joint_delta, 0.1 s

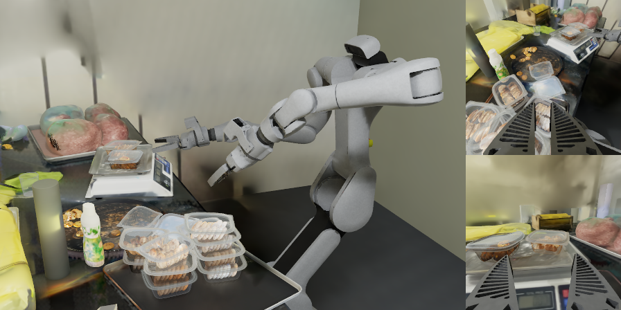R joints -96 -23 32 -90 22 -11 18, 352 -617 153, 96 -20 -18, -20 -98 1, 119. L joints -68 76 160 -128 -87 30 -10, 260 124 281, 43 -56 -71, -79 -61 0, 28. Base. Camera 580 1455 859, -25 -90 -34, -96 27 0

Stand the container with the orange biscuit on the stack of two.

R476508496465505492505501 L500500500500500500500502 B500500500
